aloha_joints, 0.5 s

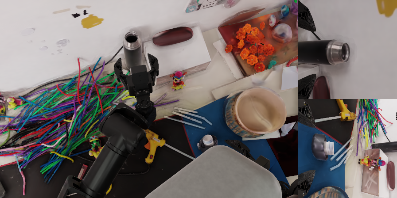R joints 69 -22 -1 -123 -12 -9 10, 166 -206 39, 77 34 -55, 34 -93 -11, 92. L joints -23 14 -50 -98 38 24 47, 565 -36 154, 92 -15 -35, -17 -99 -1, 92. Camera 179 46 1004, 24 -9 -97, -34 -94 0
[-0.400, 0.236, -0.872, -1.714, 0.666, 0.423, 0.821, 1.00, 1.207, -0.384, -0.025, -2.143, -0.212, -0.161, 0.168, 1.00]

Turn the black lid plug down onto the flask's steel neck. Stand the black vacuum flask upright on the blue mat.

[-0.471, 0.202, -0.888, -1.580, 0.675, 0.373, 0.780, 1.00, 1.143, -0.387, 0.000, -2.146, -0.214, -0.103, 0.165, 1.00]
